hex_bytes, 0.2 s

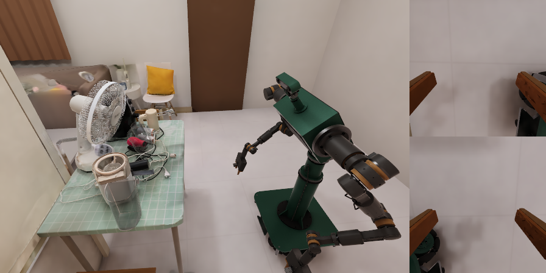R 290 1250 1295, -22 98 -3, -9 1 100, 72. L 469 1251 473, -21 98 -3, -12 1 99, 72. Base. Head 0 30. Camera 808, 0 56 83, 100 0 0

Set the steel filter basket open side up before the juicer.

80080080080080080000B8048018008008008000008757E37FC800800
